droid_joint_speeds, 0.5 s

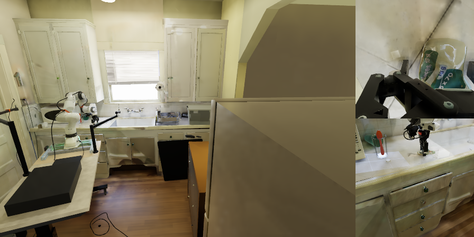R joints -13 34 -6 -107 5 143 101, 609 -202 189, 1 -2 -100, 84 -55 2, 79. Camera -2189 -565 1070, 90 -33 -30, -35 -94 0

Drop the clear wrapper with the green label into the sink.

[0.01, -0.05, -0.02, -0.04, -0.02, -0.05, 0.01, 0.53]
